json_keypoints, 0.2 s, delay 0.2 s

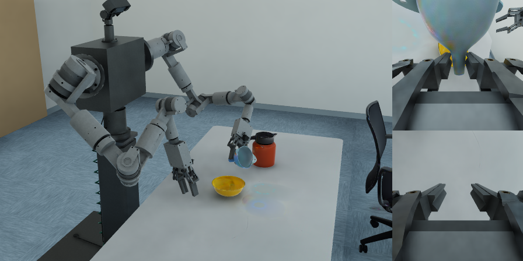R 387 -242 167, 28 3 -96, 84 -49 23, 49. L 444 198 131, 0 -82 -57, -59 -46 66, 27. Camera 928 -1684 976, -32 88 -34, 94 34 0
{"right": {"points": [352.6, -244.9, 282.3, 357.6, -224.7, 159.2, 415.7, -258.6, 175.4]}, "left": {"points": [443.5, 296.3, 199.7, 429.8, 186.9, 146.8, 457.5, 208.6, 115.7]}}

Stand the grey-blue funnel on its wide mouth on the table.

{"right": {"points": [335.6, -132.1, 246.2, 353.5, -116.1, 125.2, 406.3, -115.2, 146.5]}, "left": {"points": [426.2, 344.1, 187.2, 438.5, 230.1, 150.2, 438.3, 237.8, 131.8]}}
